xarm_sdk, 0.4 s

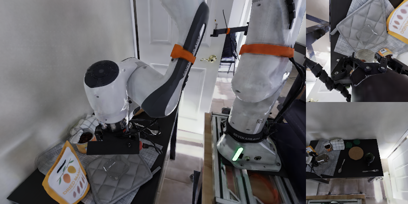R 431 169 118, 19 -28 -94, 93 35 8, 76. Camera 182 498 547, 27 -80 -54, -95 -30 -3
arm.set_servo_cartesian([431.5, 168.6, 118.3, 174.9, 18.9, 108.6])
arm.set_gripper_position(768)

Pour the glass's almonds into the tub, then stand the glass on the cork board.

arm.set_servo_cartesian([443.4, 187.6, 99.0, 177.8, 26.7, 111.5])
arm.set_gripper_position(366)
